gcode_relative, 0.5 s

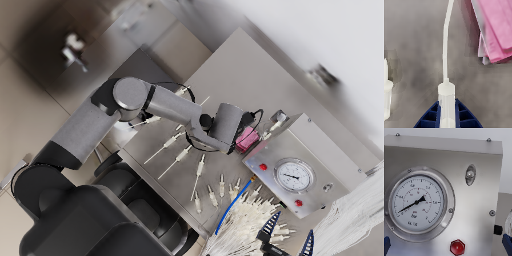R 338 -326 210, 93 25 -28, 26 -97 -1, 102. L 381 -7 51, 0 -10 -100, -17 -98 9, 11. Camera 287 50 1232, 4 3 -100, 70 -71 1

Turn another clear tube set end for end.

T2 G91 G1 X-3.7 Y-5.9 Z-20.0 A-0.1 B0.7 C8.1 S10.4
